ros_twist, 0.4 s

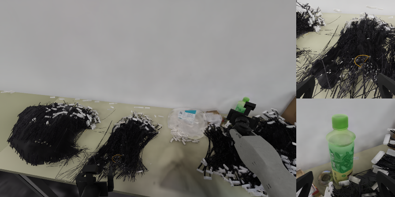R 742 -461 165, 80 -55 -25, -57 -82 0, 89. L 451 259 124, 95 2 -32, 2 -100 -2, 87. Base. Camera 153 59 729, 79 0 -61, 1 -100 0

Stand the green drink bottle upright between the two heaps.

right_twist: {linear: {x: 0.009, y: -0.004, z: -0.020}, angular: {x: 0.01, y: 0.02, z: 0.02}}
right_gripper: {position: 0.090}
left_twist: {linear: {x: 0.000, y: 0.000, z: 0.000}, angular: {x: 0.00, y: 0.00, z: 0.00}}
left_gripper: {position: 0.087}
cmd_vel: {linear: {x: 0.000, y: 0.000}, angular: {z: 0.000}}
